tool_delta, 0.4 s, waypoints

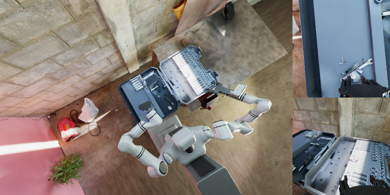R 503 918 204, -66 59 47, 60 2 80, 62. L 42 1012 -20, 0 100 1, 90 0 43, 34. Camera 1086, 0 99 12, 100 0 0

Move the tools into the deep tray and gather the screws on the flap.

L499501509500499500466
